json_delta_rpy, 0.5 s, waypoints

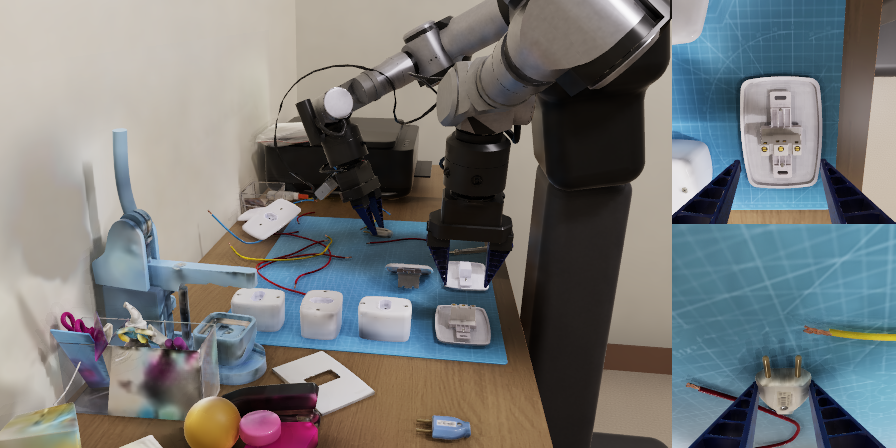R 323 -168 17, -32 11 -94, -30 -95 0, 36. L 149 227 83, 0 -17 -98, -100 0 0, 59. Camera 209 1135 481, 15 -93 -33, -99 -16 0

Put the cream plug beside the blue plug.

{"right": {"position": {"x": -1.6, "y": 9.9, "z": 35.0}, "rotation": {"roll": 0.3, "pitch": 0.7, "yaw": -0.4}, "grip": 0.00}, "left": {"position": {"x": 24.4, "y": -26.5, "z": 10.0}, "rotation": {"roll": -5.1, "pitch": -1.3, "yaw": 4.4}, "grip": 0.58}}
